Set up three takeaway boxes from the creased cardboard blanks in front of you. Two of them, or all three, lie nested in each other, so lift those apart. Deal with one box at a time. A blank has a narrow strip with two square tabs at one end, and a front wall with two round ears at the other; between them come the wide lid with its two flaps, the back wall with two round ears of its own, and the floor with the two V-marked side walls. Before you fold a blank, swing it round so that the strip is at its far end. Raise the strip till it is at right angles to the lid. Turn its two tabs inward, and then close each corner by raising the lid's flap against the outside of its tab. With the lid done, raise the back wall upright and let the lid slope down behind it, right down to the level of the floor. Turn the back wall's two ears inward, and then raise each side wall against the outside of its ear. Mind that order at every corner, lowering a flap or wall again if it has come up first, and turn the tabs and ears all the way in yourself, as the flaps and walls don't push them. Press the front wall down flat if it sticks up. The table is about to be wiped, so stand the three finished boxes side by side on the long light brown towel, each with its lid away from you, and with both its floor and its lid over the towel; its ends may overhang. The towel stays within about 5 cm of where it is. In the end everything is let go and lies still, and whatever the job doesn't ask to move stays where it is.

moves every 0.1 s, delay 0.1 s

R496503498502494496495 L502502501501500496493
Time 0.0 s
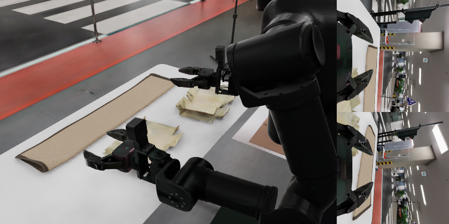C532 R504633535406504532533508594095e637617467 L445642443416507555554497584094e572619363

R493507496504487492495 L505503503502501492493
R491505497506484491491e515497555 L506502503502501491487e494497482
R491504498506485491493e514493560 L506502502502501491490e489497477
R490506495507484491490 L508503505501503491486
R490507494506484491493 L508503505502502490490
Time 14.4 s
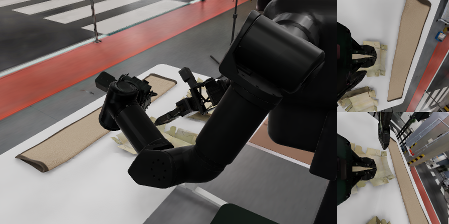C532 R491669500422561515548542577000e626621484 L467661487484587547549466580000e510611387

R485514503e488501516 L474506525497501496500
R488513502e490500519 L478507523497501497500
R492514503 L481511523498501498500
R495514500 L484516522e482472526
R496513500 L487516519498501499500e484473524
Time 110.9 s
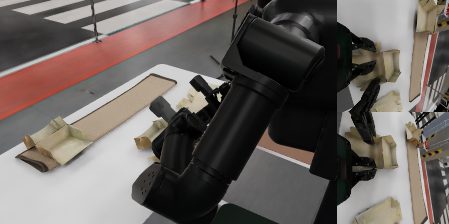C532 R515676494438575523551516585002e593584541 L500674467469580551564478573038e512606351

L489490492510491494524
L490493494510491494536
L491493494509492493526
L493507498506493496520
L495521503503494500510
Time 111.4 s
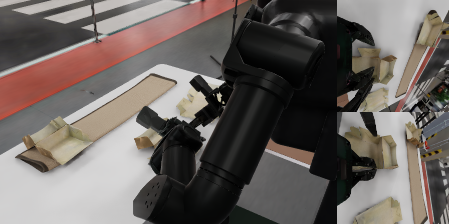C532 R515676494438575523551516585002e593584541 L495672463470575559549459577082e514602341

L503518505
L505506505500500499496
L505495507501500500481
L506492509501500500482
L507487509501500501477
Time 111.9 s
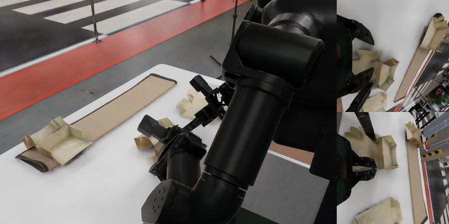C532 R515676494438575523551516585002e593584541 L496678463468575557546459579080e517605342

L505483507500500501486
L505481509499501502480
L505481510497501504485
L507484513495501505476
L508488515495501505483
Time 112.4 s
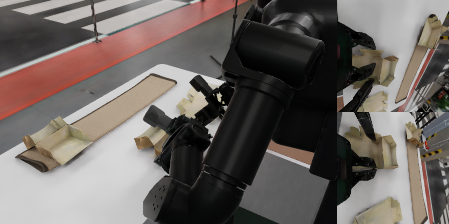C532 R515676494438575523551516585002e593584541 L499673464464578551547468582048e518607346

L503495512497500507486
L498501506500499509493
L498505502500499507500e512508503
L501505501500499505500
L500502502498499504492
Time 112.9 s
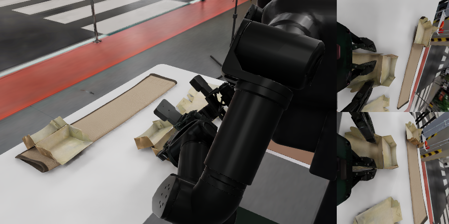C532 R515676494438575523551516585002e593584541 L499674466454575547550478584034e520611350

L499502501496500503492
L498499501497501503468
L496497499499500502471
L498496500500500501481
L498496501
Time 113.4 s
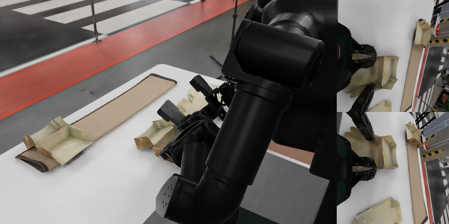C532 R515676494438575523551516585002e593584541 L498676465451576543550484585002e521613352

L497497501
L497497501
L497497501
L498497501
L498497501
L498498501
L498498501
L499499501
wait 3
L500499502
L500499503
L500499502500500500527
L500500501500500500527
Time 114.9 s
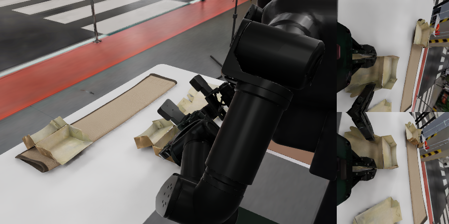C532 R515676494439575523551516585002e593584541 L498675465451576543550485585005e521613352

L501500501500500500522
L505502501500501499509
L505502501
L504502500
L503502500
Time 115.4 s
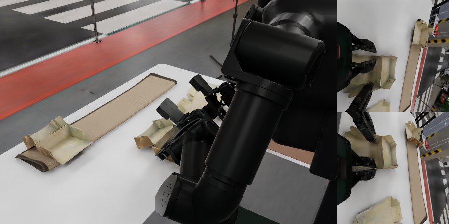C532 R516676494439575523551516585002e593584541 L497675466450575543550485585027e521612352

L502501500
L506487495
L511473491
L510472493
L509473494
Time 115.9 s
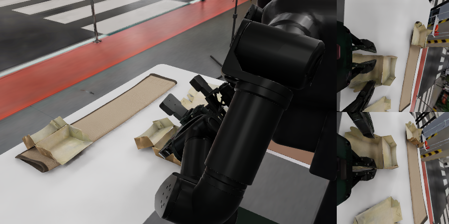C532 R516676494438575523551516585002e593584541 L501667463451576543550485585027e520611350

L509470492
L509466493e504499493
L509466493e506500494
R494493505 L495470492504500497513
R489487510 L482472492506500494513
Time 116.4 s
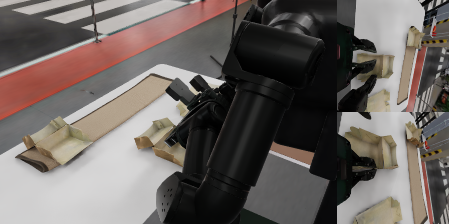C532 R515676494439576523551516585002e593584541 L505654460452576544551483585028e520610347

R486484512 L473477490505499495510
R487482520 L483485497503500499500
R489481528 L492494499
R489480534 L499498500
R489482535 L493500500501500499496
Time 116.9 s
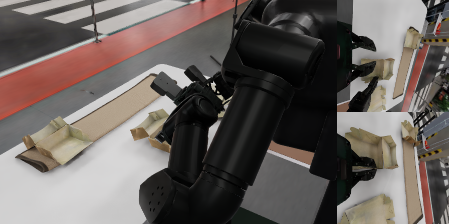C532 R511669503439576522550516585002e595576546 L499647457457577548550476583039e515603341

R490485537500502501499 L488502500501500498495
R490487539 L482503499
R491489540 L478503501501500498489
R492492542501502501499 L474504501502501497490
R493493542501503501499 L469504499502500498493
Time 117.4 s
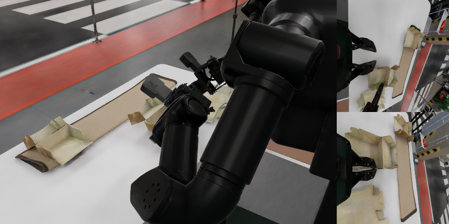C532 R508665522439576522551516584002e603567550 L491649458462577551550471582029e512600340

R494494529 L478503498
R495494529 L479503499501500499490
R494495533500502500499 L477505501502501497490
R493494543501504501499 L469505499501500498492
R493493529 L478503499
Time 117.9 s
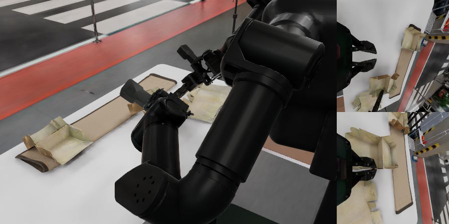C532 R505663537440576524554516583002e607562551 L481651458466578553549466580018e508596338

R496495528 L479503500501500499491
R495495532500501500499 L478504501502501497492
R494493542501503500499 L470505499501500497494
R494493530 L479503499
R493494529 L479502499501500499490
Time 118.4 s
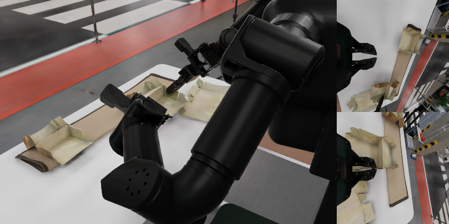C532 R504662552441576526556516581002e609560552 L470654458469578555548463579009e505593339

R493496533500502501499 L479503501502501497491
R491494542501503501499 L472505499501500498495
R493495526 L481502500
R483497520 L492500501
R473502518
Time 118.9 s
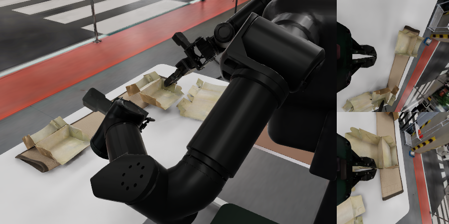C532 R501662565441577527557516580002e606559552 L463655458472578557548460578000e503592341

R470501522
R478501516
R483503513
R485505510
R486504510
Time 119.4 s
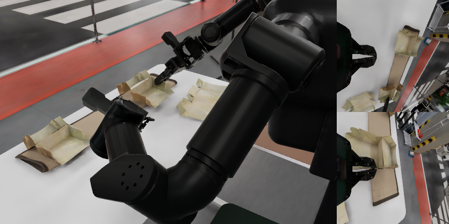C532 R491664572441576527557516581002e597560551 L462655459472578557548460578000e503592341

R489503508
R491502507
R492502505
R493502504
R493501504
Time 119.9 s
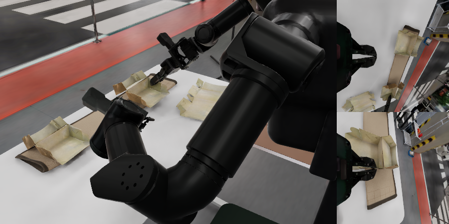C532 R486666575441576527557516581002e592562549 L462655459472578557548460578000e503592341

R493501505
R493500504
R496500503
R498499501
hold
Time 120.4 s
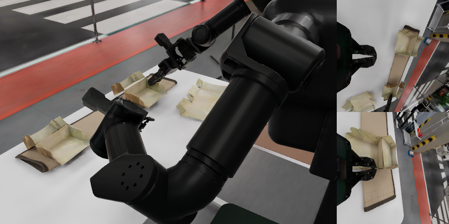C532 R484667576441576527557515581002e589563548 L462655459472578557548460578000e503592341

R499498500
R499498500
R498498500
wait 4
R497505502
R495510504
R497512502
R500511501
R501507500
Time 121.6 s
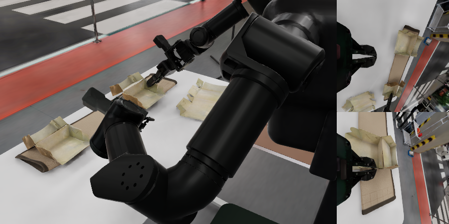C532 R482670577441576527557516580002e587565547 L462655459472578557548460578000e503592341

R501503500
R501501500500500500527
R500501500500500500527
R500501499500500500522
R501502500500500500509
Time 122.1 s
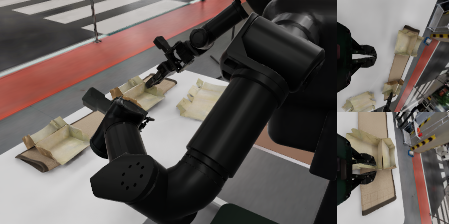C532 R482670577441576527557516580025e586565547 L462655459472578557548460578000e503592341

hold
hold
hold
hold
R508486496
R515472492
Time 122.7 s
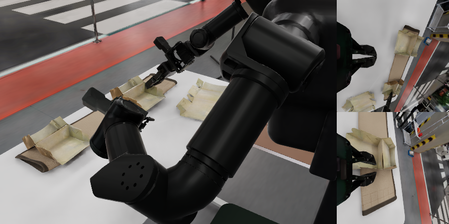C532 R483670577441576527557516580028e588565548 L462655459472578557548460578000e503592341

R522463490
R525462486
R531464483500500501510
R534464480500500501510
R535475482497503502510
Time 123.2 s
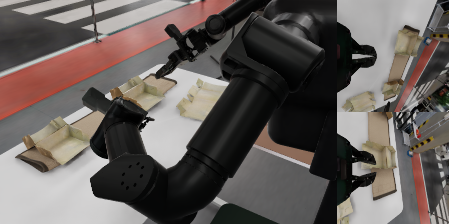C532 R498653570441576528558515580034e607556552 L462655459472578557548460578000e503592341

R533484485495507503505
R523493491496506502500
R524500490494508503500
R530504490492513505500
R525507492494510503500
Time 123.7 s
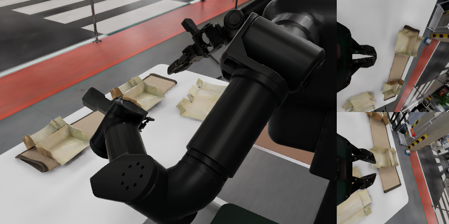C532 R512648565440574530568527568039e623554551 L462655459472578557548460578000e503592341

R525508491493509502500
R530506491491513505500
R524506493494510503500
R525508490493509502500
R529505490491513505500
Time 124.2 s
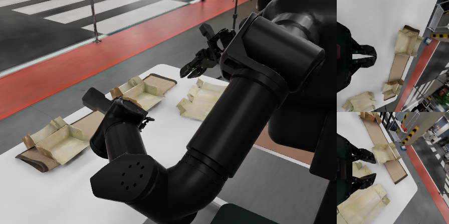C532 R522651562441574532576537553039e633555548 L462655459472578557548460578000e503592341

R525507492494510503500
R525508490493509502500
R529505490491513505500
R524506493494510503500
R524507491494509502500
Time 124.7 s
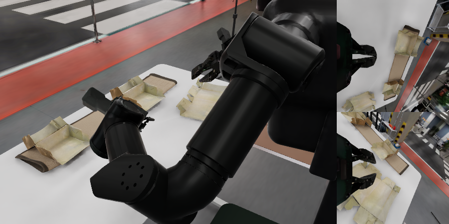C532 R537654559443574535582549530039e641554545 L462655459472578557548460578000e503592341

R529505490491513505500
R524506491493509503500
R525507491493509502496
R529505491492513505500
R524506492494510503500
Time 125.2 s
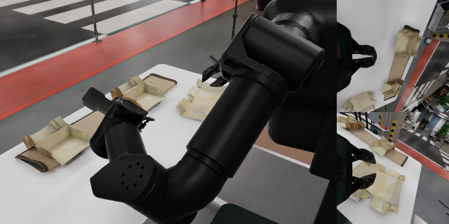C532 R547656556443574537581558509038e647553542 L462655459472578557548460578000e503592341

R523506490493510503500
R528505491491513505500
R524505492494509502500
R521504494495508502500
R520503493494510504500e517500487
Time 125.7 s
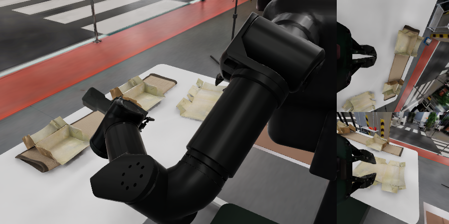C532 R559659553446575538577562488036e653552538 L462655459472578557548460578000e503592341

R523504493493511503500e519500485
R510500496496506503500
R508500497497504502500
R510501496497505502500
R511502496497505502500
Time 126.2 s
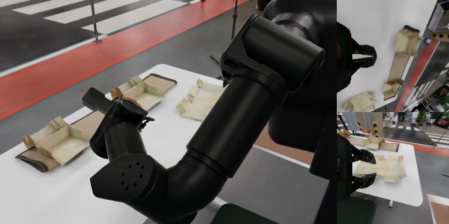C532 R568660550448576539572564471036e659552533 L462655459472578557548460578000e503592341

R508501497497504502500
R507501497498504502500
R506500498498503502500
R506501497497503501500
R507500499498504501500
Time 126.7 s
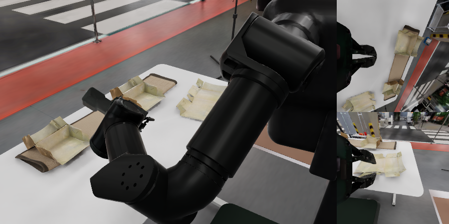C532 R572661549448576539568564465036e662551530 L462655459472578557548460578000e503592341

R503499500
hold
hold
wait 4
R498514500
R496526501
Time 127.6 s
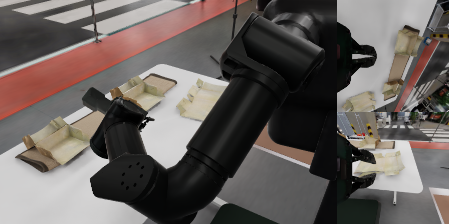C532 R573662549449576540566565462036e663552530 L462655459472578557548460578000e503592341

R496521501
R496516502500500500500
R497517502e486513509
R496517502501500499500e485513509
R496514503
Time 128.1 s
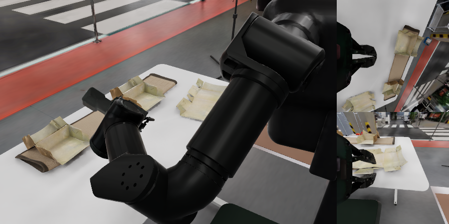C532 R572672549449577540566564461036e654557537 L462655459472578557548460578000e503592341

R494506503
R493501505501500500491
R493500504500500500491e508509492
R491499505500500501493e514512488
R495501505
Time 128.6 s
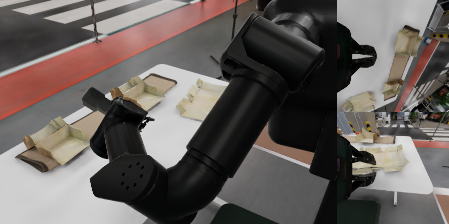C532 R569675550449576540566564461028e652561538 L462655459472578557548460578000e503592341

R494500504
R496500503501499500486e509509491
R500502501501500500486e512509488
R504503499500501500476
R502502499500500499483
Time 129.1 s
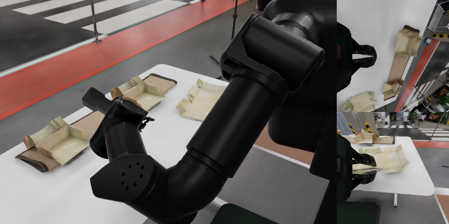C532 R568675550449576540565565461014e655564534 L462655459472578557548460578000e503592341

R501501500500500499491e505503495
Re505503495
R502501500
R502501501
R501502501
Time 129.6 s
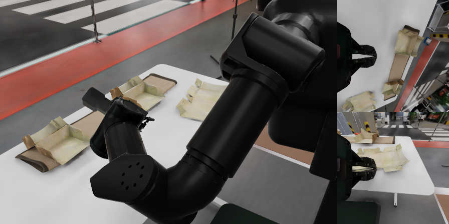C532 R568675550449576541566565461002e657565533 L462655459472578557548460578000e503592341

R501501500
R502501500
R502501500
hold
hold
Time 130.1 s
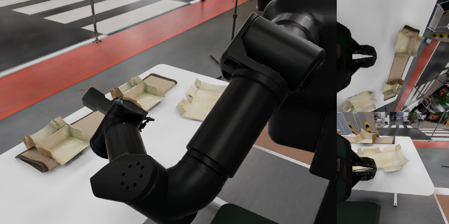C532 R568675550449576541566565461002e657564533 L462655459472578557548460578000e503592341

R500492499500499500500
R499484498
R489486489500490501500
R481493481500483501500
R483499478500481500500
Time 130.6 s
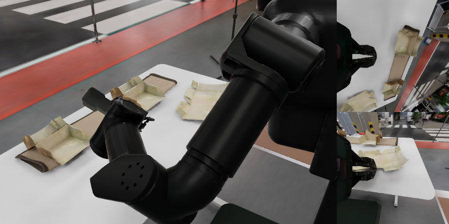C532 R566671547446576535569564467002e657561534 L462655459472578557548460578000e503592341

R485499477501481500500e499494502
R488499475501481500500e502495499
R488499474500481501500
R485498476500481501500
R482498478500481501500
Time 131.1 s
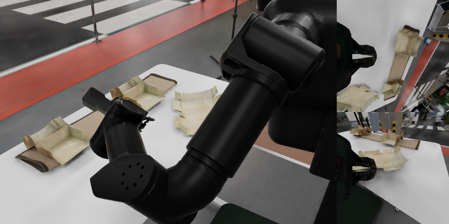C532 R559672534437577515576564492002e655557536 L462655459472578557548460578000e503592341

R477498478501481501500
R475498479501481501500
R471497478500480501500
R468496481501480501500
R464496483501481502500
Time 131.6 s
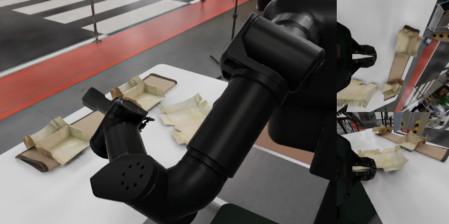C532 R547672521437577491575564520002e642556544 L462655459472578557548460578000e503592341

R463496484500481502500
R473496490501487501500
R471496493501489502500
R466498489500487501500
R466496491500487502499
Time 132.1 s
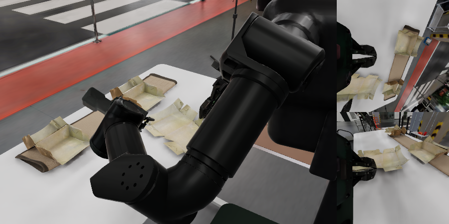C532 R535672515440577477568564536002e624554550 L462655459472578557548460578000e503592341

R466496491500487502499
R464498490500486501499
R463497490501487501499
R470498488501488501499
R477500486500489501499
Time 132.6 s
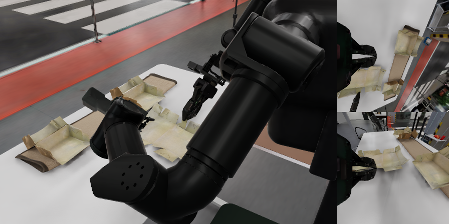C532 R519672511447577465558564551002e603552552 L462655459472578557548460578000e503592341

R480500487499491501499
R483500489499493501499
R486499491500494501499
R491498493500496501499
R493500494499497501499
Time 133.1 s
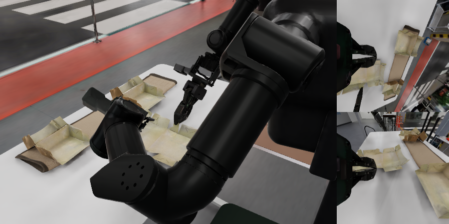C532 R512673506452577458551563558002e590552550 L462655459472578557548460578000e503592341

R494502494499497501499
R493502494499497501499
R493502494499497501499
R493503494500497501499
R494502494
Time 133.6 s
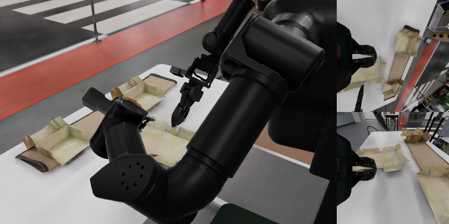C532 R510675505453577456549564560002e587553549 L462655459472578557548460578000e503592341

R497500495
R499500497
R500500497
R500500497
R500500497
R500500497
R500500497
R500500497
R500500497
R500500497
R500500497
R500500497
R500500497
R499499496499499500520
R498499496499499500520
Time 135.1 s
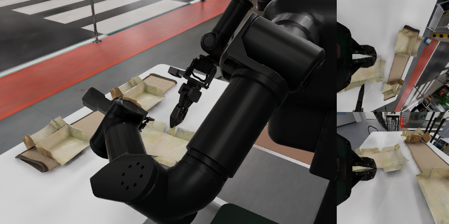C532 R509675504454577455548564560004e586553549 L462655459472578557548460578000e503592341

R502486504500499501515 L501500500
R506473512501500502506 L502500501
R506472514 L502500501
R498482501506503506500 L508502507
R491490491512506510500 L515504512499500500500
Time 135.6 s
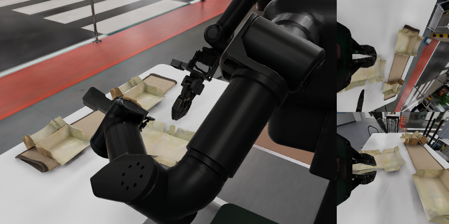C532 R510668509452577459547563562019e591550551 L463655459472578557548460578000e503593342

R493491480513507510492 L521505516498501499500
R494492479513507510492 L520504516
R494492478512507510491 L518502516498501500500
R496495478512507510495 L519503515
R496496479511505509500 L518502516499501501500
